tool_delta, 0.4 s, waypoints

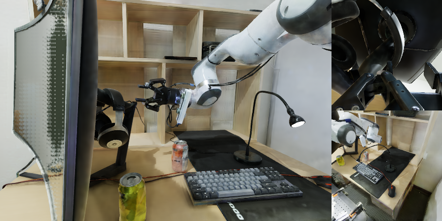R -101 31 618, -90 -10 -43, 21 -95 -22, 51. Camera 351, 0 15 99, 100 -1 0

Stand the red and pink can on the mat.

R541479433542523470536
